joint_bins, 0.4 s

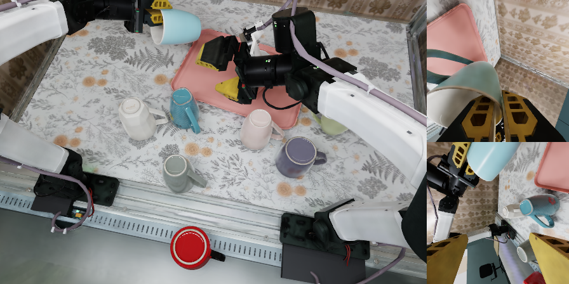R joints 33 79 54 -9 -46 58, 239 10 227, 6 92 -40, 8 -40 -91, 92. L joints -9 84 61 -9 45 -87, 388 144 239, 51 -77 -39, 51 -9 86, 6. Camera -119 -67 701, 40 8 -91, 20 -98 0

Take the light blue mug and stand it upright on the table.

141 142 150 101 154 103 253 138 142 151 84 102 150 0
